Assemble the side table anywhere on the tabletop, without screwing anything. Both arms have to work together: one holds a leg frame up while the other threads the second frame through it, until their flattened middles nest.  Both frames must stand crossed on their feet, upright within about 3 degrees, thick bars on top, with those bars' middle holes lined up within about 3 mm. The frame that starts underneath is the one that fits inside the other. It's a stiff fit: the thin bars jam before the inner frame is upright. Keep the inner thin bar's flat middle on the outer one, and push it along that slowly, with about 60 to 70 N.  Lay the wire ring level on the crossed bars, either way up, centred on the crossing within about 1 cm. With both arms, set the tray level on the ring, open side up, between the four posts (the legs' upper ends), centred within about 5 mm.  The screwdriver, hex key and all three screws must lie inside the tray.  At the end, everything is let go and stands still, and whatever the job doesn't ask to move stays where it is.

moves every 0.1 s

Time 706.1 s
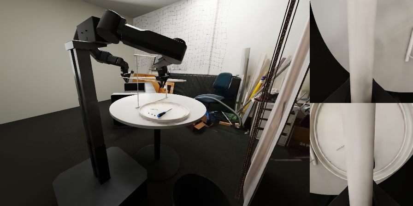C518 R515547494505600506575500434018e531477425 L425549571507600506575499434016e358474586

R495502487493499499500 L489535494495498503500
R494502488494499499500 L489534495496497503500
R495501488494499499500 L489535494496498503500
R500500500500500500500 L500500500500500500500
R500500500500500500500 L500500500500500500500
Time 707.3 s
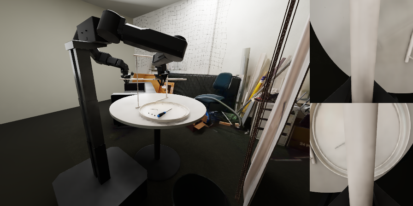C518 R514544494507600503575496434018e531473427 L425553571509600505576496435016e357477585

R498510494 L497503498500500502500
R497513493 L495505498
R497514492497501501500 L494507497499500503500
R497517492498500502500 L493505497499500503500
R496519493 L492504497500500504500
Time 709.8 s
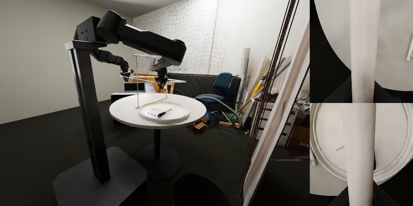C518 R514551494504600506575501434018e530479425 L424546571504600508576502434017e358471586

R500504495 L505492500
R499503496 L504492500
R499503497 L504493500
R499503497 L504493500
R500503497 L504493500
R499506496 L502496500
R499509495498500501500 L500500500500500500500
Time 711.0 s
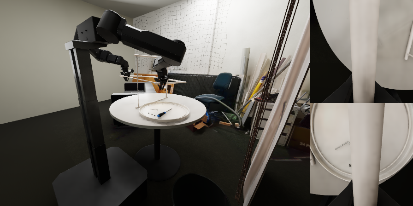C518 R514552493504600506575501434018e530479425 L425545571505600508575501434017e359471586

R495520489496501502500 L489515499499498505500
R495520489496501502500 L489515498499498505500
R495520489496501502500 L489515499499498505500
R495520489496501502500 L488515499499498505500
R495520489496501502500 L488515499499498505500
R495519489496501502500 L488515498499499505500
R495519489496501502500 L488515498499499505500
R495519489496501502500 L488515498498498505500
R495519489496501502500 L488515498499498505500
R495519489496501502500 L489515499499499505500
R495519488496501501500 L488516498499499505500
R495518488495501501500 L488518499498499504500
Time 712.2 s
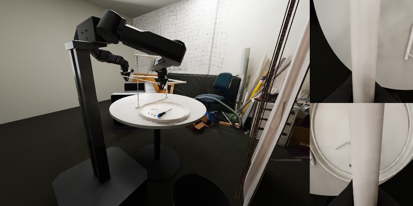C518 R514552494504600506575501434018e530479425 L425544571505600508575501434017e359471586

R495516488495500501500 L488521498498498504500
R495514488495500501500 L488524498498498504500
R495512487494500501500 L487528498498498504500
R495509487494500500500 L485531498497498505500
R495508488494499500500 L484533498497497506500
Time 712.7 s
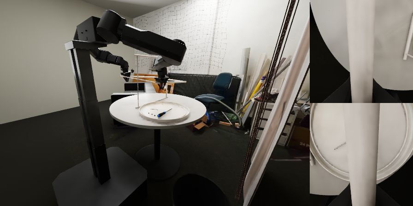C518 R514551493504600505574500433017e530478425 L425546570507599507574499433017e358472586

R493508489495499500500 L483534499497496506500
R494508489495499500500 L484534499497497505500
R493508488494498500500 L484533498496497505500
R493509488494498500500 L484533498497497506500
R493508489494499500500 L484533499497496506500
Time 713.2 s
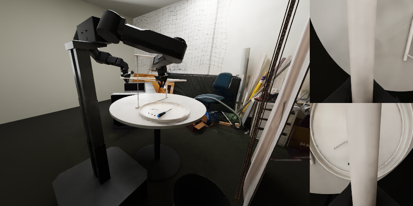C518 R514547493506600503575497434017e531476426 L425550570509599505575497434016e357475585

R493507489494499500500 L485534498497497506500
R494506490495499500500 L485536496497497505500
R500500500500500500500 L500500500500500500500
R500500500500500500500 L500500500500500500500
R500502498 L501496500
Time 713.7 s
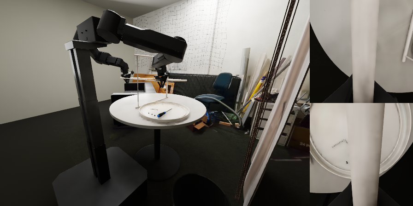C518 R514547492507600500575495434017e531475427 L426550570511599505575495434016e356476585

R499502499 L500496500
L501496501
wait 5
R499503499 L497503500500500501500
R498506498 L495506500500500502500
R496508499501500501500 L492508501500500504500
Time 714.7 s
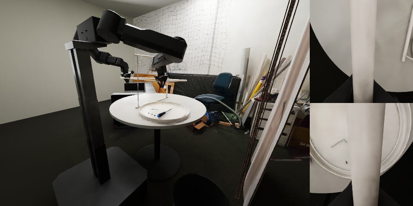C518 R514548491507600500574495433017e531475427 L426549570511599505574496433016e356475585

R494510499 L490509502500499505500
R493511499501500502500 L489511502499499506500
R492512498501500502500 L488513503499498506500
R492514496 L487516503499498507500
R491515495499500502500 L485518502499498507500
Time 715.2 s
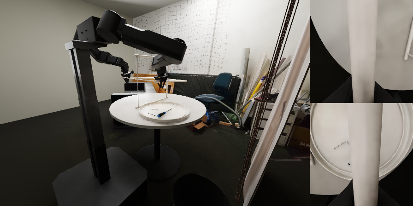C518 R514549492507600504574498432018e531477426 L425548571507600505573498432016e357474586

R492515494498500502500 L486519502500497506500
R492515493498500502500 L486519501499497506500
R493515493498500502500 L487518501499498506500
R493515493497499502500 L486518501499498505500
R493515492497499502500 L486518501499497505500
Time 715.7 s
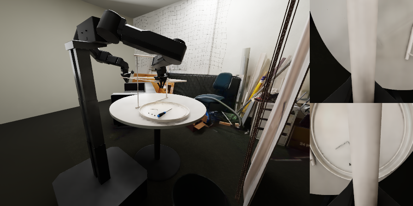C518 R513549493506600505574499432018e531478426 L425548571506600505573499432016e357473586

R493515492497499502500 L487519500499497505500
R493515492497500502500 L487518500499498505500
R494515492497500502500 L487519500499498505500
R494512491496500501500 L487522500498498505500
R494509491496500501500 L487525499498498504500
R494506492496499501500 L487528499498497504500
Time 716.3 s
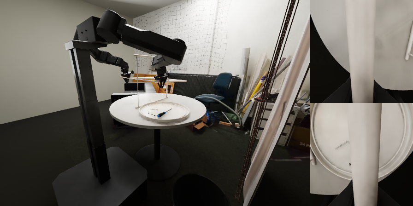C518 R513548493506600505573499432017e531477426 L425549571507600506573499432016e357473586

R494504492496499500500 L486531499497496505500
R495506492496499500500 L486529500497497505500
R494510491496499500500 L486525499498497505500
R495512490496499500500 L487523499498497505500
R495512490496499500500 L487523498498497505500
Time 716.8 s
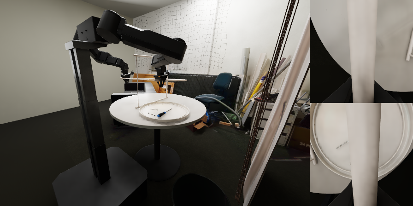C518 R513546493506600504573498432017e531476427 L425551571508600505573498432016e356475585

R495512490496499501500 L487522499498497505500
R495512490496499501500 L487523498498497506500
R496512490496499500500 L487523498498497506500
R496512490496499500500 L487522498498497505500
R495512490496499501500 L487522498498497505500
R495509490496499500500 L488526498497497505500
R496506491495499500500 L488529497497497505500
R495503491495499500500 L487531497497497505500
R497502492496499499500 L487533495496498505500
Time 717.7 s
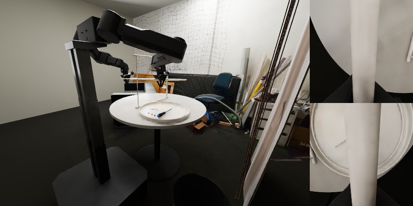C518 R512546492506600501573496432017e531475428 L425551572509599506574497432016e356475585

R500500500500500500500 L500500500500500500500
R500500500500500500500 L500500500500500500500
R501501498 L502498498
L502500498
L501501498
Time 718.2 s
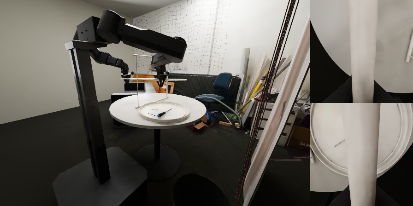C518 R512546492507600501573496432017e531475428 L425552572509599505574497432016e356475585

hold
R499503499 L499503498
R499505498 L498505498499500501500
R499507497 L496507498499499502500
R498509497 L495508498499499503500
R498511496 L493510497499499504500
R497512496 L491512496498499504500
R498513495499499501500 L490515495498499505500
R497515495 L488516495498498505500
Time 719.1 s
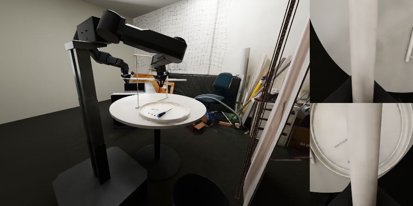C518 R512546492507600502574497433018e531475427 L425551572508600505574497433016e357475585

R498516494 L487518495498498506500
R498517494 L486519495498498506500
R497518493 L485520494498498506500
R497518492 L484521494497498507500
R497519491 L483522494497499507500
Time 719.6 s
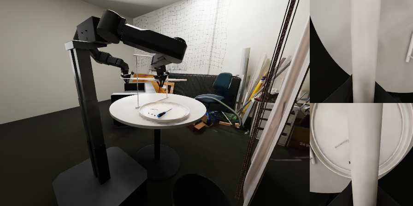C518 R512546493507600503574497433018e531476427 L425551572508600505574498433016e357475585

R497520490497500502500 L483523494497499507500
R496521489497500502500 L483524494498498507500
R497521488496501501500 L482525494498498507500
R497522488495501501500 L481526493497498507500
R496522487495501501500 L481527493497498508500
R496522487495501501500 L480527493497498508500
R496523487495501501500 L480527493497498508500
R496524486494501502500 L480528493497498508500
R496524486494501502500 L480528493497498508500
R496524486494501502500 L479528493497498508500
R496524485494502502500 L479529493497498508500
R496525485494502502500 L479529492497498508500
R496525486494501502500 L479529492497498508500
R496525486494501502500 L479530492497498508500
R496525485494502501500 L479530492497498508500
R496526485494502501500 L479530493497498508500
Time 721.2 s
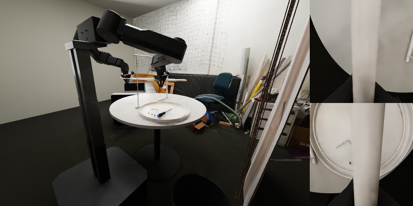C518 R512546493506600504574498433018e531476426 L425551572507600505574498433016e357475585

R496526485494501502500 L479531492497498508500
R495526486494501502500 L479531493497498508500
R496526485494501502500 L479531492497498508500
R496526485494501502500 L479531492497498508500
R496526485494502502500 L479531492497498508500
R496525486495502501500 L480530493497499508500
R496523487495501501500 L481528493497499507500
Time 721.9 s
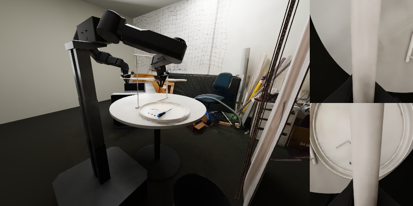C518 R513546493507600505574498433018e531476426 L425551572508600505574498433016e357475585

R496521489495501501500 L483526494497498507500
R497519491496500501500 L484524494497498506500
R497517492497500501500 L486522495498499506500
R498516493497500501500 L487521495498499506500
R498516493497500501500 L487521495498499505500
R498516493497501501500 L487521495498499505500
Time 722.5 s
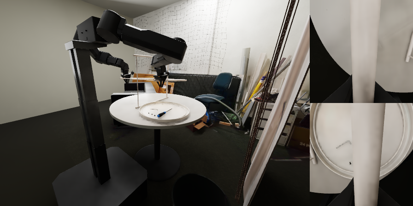C518 R513546493506600505575499433018e531476426 L425551572508600505574498433016e357475585

R498516493497501501500 L487521495498499506500
R498516493497501501500 L487521495498499506500
R498516493497501501500 L487521495498499505500
R498516493497501501500 L487521495498499505500
R498516493497501501500 L487521495498499506500
R498516493497501501500 L487521495498499506500
R498518492497501501500 L487520495498499506500
R497520492497501501500 L486518495498499506500
R497525492497501502500 L486515495498499507500
R496529491497501503500 L485512495499499507500
R497533489496502503500 L486509494499499507500
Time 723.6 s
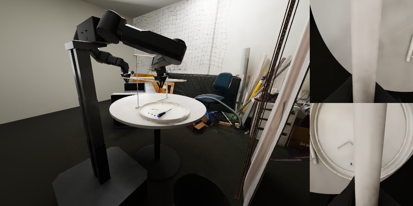C518 R512549493505600507575501434018e530478425 L425549572506600506575500434016e358473586

R497534488496502503500 L486509493499499507500
R497535488496502503500 L485510493499500508500
R496534489496502503500 L484511493499500508500
R496535488496502503500 L484511493499500508500
R496535489496502503500 L484510493499499508500
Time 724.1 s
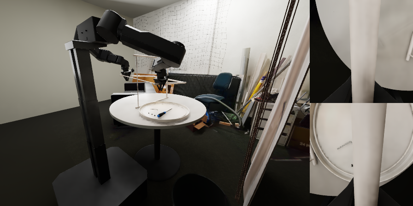C518 R512554493502600509575504434018e529481424 L425543572503600509575504434016e360470586

R496535489496503502500 L484510492498499508500
R495535489496503502500 L485510492498500508500
R492536491497501503500 L484509494499499508500
R500500500500500500500 L500500500500500500500
R500500500500500500500 L500500500500500500500
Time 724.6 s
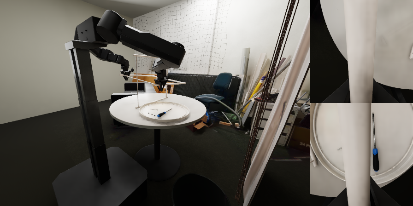C518 R512555494502600509574505433018e529482423 L423542572499599510574508433017e362467587

R501498502
R502495501 L498501500
R501495503 L499502500
R502495503 L499502500
R502495503 L499502500
R501498501501500500506 L498505500499499501507
R501501500500500500506 L496507499499499501507
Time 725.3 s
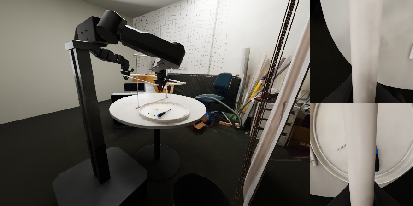C518 R512556494502600509574505433021e529483423 L423542572499600510575508434020e362467587

R500503499499500500505 L496508498499499501505
R500505498 L495509498
R499507497 L494511498498499502500
R499509495498501500500 L493513497498499502500
R498512494 L491515497498499503500
R498514493497501501500 L490517497498499503500
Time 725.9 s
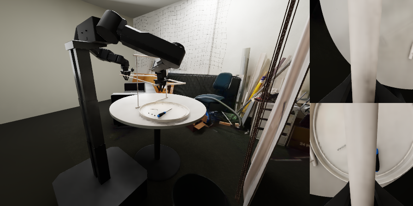C518 R512556494502600510574505433023e529483423 L424542572499600510574507434022e361468587

R498512493497501501500 L490519498497499503500
R498511494497501500500 L490521498497498502500
R498507494496501500500 L489525498497498502500
R499503493496500499500 L488530498497498503500
R499501493496500499500 L486533498497497504500
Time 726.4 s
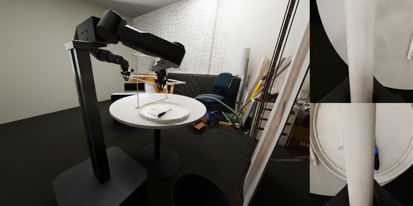C518 R512554494502600508574504433023e529482424 L424544572503600508574504433022e359470586

R500500491495500498500 L487534497496497504500
R500501491495500498500 L487534496496498504500
R499501491496499498500 L487534496496498504500
R499501491496499498500 L487534496496497504500
R498501491495499498500 L487534496496497504500
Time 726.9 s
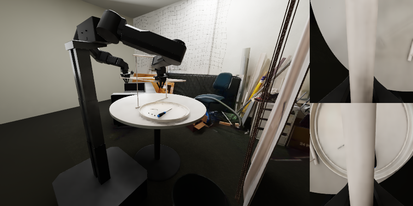C518 R512548494505600506574501433023e530478425 L424550572505600506575500433022e357474586

R498502491495499499500 L488534495496498503500
R498502491495500499500 L488533496496498503500
R500500500500500500500 L500500500500500500500
R500500500500500500500 L500500500500500500500
R502502497 L503493499
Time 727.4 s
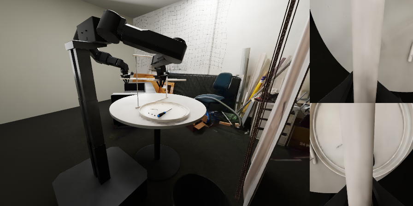C518 R512546493506600504574498433023e531476426 L424552572506600505575499434023e356475585

R501502498 L502495499
L502496499
L502497499
L501498499
L501498499
L501498500
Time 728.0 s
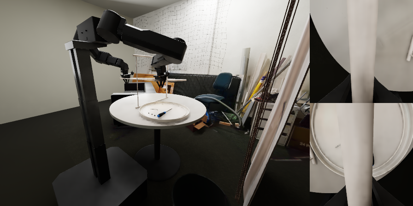C518 R513547492506600503573498432023e531476426 L424551572506600505574498433023e357475585

L501498500
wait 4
R499502499 L499503501
R499505498499500500500 L497506500500500501500
R498507497 L495508499499499502500
R499508496 L495508500
R499510495 L494510498499499503500
R498512494498500501500 L492512498499498503500
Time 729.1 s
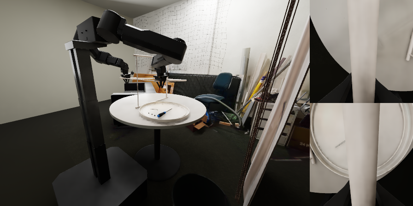C518 R512547492506600503574498432024e531477426 L425551571507600505574498432023e357475585

R497514494 L492514497499498504500
R498516492497500501500 L490517496498498504500
R498518492 L490515496498499505500
R498521492498501501495 L490513497499499505500
R497525492498501502495 L489510497500499505500
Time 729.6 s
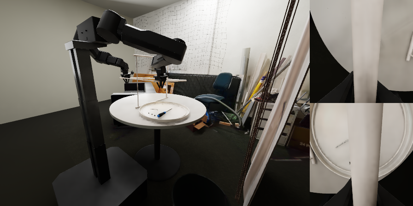C518 R512548492506600505574499433023e531477426 L424550572506600505574499433023e357474585

R497528491497501502500 L489509496500499506500
R496529492497501503500 L489509496499499506500
R495531490497501503500e495517497 L490506495499500506500
R495533488496503503500 L492503495500500505500
R494529489497501503500 L490507496500500506500
